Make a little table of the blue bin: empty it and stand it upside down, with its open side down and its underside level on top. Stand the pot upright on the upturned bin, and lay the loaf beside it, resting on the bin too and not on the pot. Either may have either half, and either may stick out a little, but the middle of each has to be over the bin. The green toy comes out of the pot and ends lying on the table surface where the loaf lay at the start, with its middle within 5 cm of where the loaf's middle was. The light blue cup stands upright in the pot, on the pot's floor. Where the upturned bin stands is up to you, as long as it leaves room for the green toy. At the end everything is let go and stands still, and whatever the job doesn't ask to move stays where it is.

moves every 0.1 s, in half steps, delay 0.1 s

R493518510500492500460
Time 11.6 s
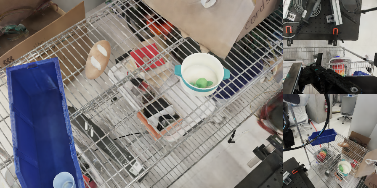C562 R561598289490596472429473435088e636532209

R487534517502484502460
R468576538504462504460
R448612557508444504460
R424638565508432504467
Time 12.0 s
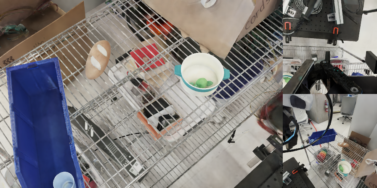C562 R559603291491596472436473428060e634530212

R406650566508426504477
R384644557508426504488
R369634550508426504500
R351614537508432502500
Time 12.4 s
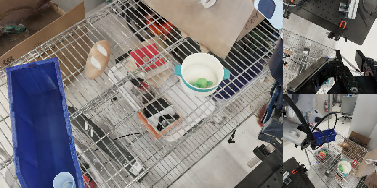C562 R545624298497596473465474410032e623526227

R336598530508436502500
R322586521508440504500
R317582517508442504500
R315582515506444506500
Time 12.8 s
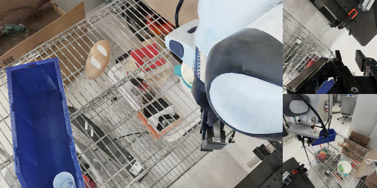C562 R523639299503597477494477403032e605527241

R313582515506444506500
R313582517506444504500
R313584519506444504500
R311586519508444504500
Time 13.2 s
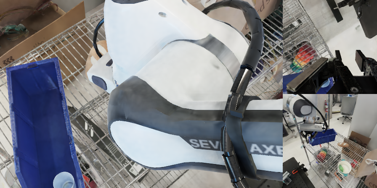C562 R495653297507598481524480405032e583536252

R308586520508444506500
R306588520508446506500
R305588518508446506500
R317582519506448504500
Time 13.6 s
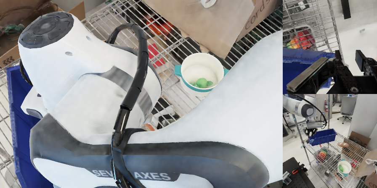C562 R470665297508599486549484414032e564550258

R329576518506452504500
R365556518504462502500
R395540518504470500500
R435520518502482500500
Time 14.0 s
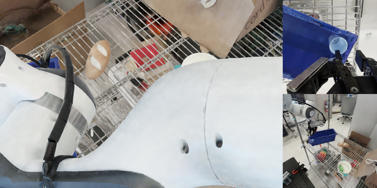C562 R451675297508599490564487424032e552565262

R459504518502488500500
R477494515502492500500
R487490511502494498500
R494490508
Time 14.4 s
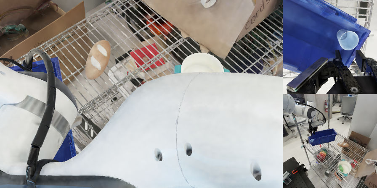C562 R446677298508599490567487427032e547573263

R496492506
R496494504
R496498502
hold
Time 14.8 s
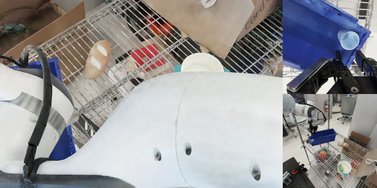C562 R445676299509599491568487428032e547574263

hold
hold
hold
hold
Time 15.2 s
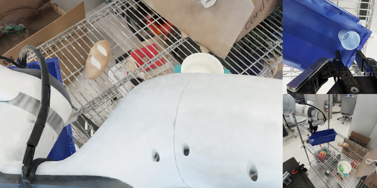C562 R445676299509599491568487428032e546575263

hold
R504512500
R508526502
R510546503
R512560503
R510568503
R508570502
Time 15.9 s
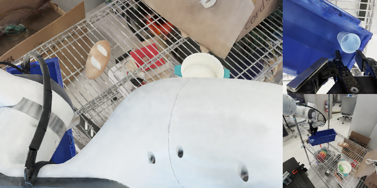C562 R446682298511599491568486428032e546577263

R506570502
R506568502
R506566502
R506566500
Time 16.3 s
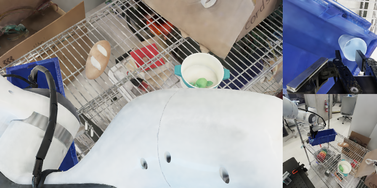C562 R447692298511599490568485428032e544581264

R506558500
R504550502
R502532502
R500518504
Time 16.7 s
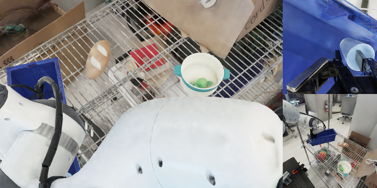C562 R448700297511599490568485429032e543584264

R500508506
R498502506
R498502506502500506468
R500502506502500506468
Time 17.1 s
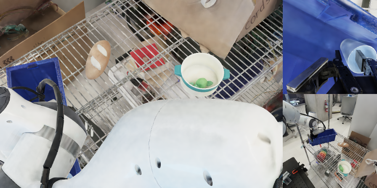C562 R448701297511599490568485429031e543585264

R502502504502500504470
R508500502500502502481
R508496502500502500491
R508494500
